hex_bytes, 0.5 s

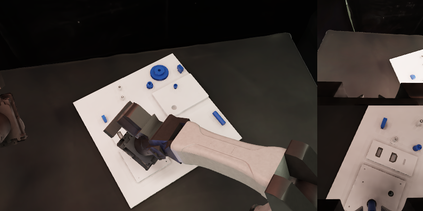R -35 749 257, -36 89 26, 57 -1 82, 33. L -326 590 271, -19 66 73, 97 1 24, 26. Camera 809, 0 87 49, 100 0 0

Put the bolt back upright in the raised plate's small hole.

7FB7FE80C8097FE80988C800800800800800800A54
